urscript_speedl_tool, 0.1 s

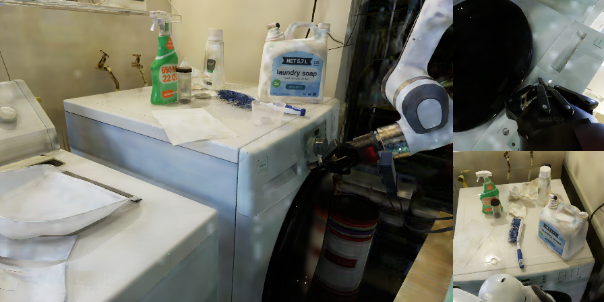R 246 323 719, -86 47 20, -51 -77 -38, 0. Camera 216, 1 37 93, 100 -4 0

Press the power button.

speedl(in_tool([-0.005, 0.003, 0.015, 0.00, 0.00, 0.00]), a=5)
rq_move(255)
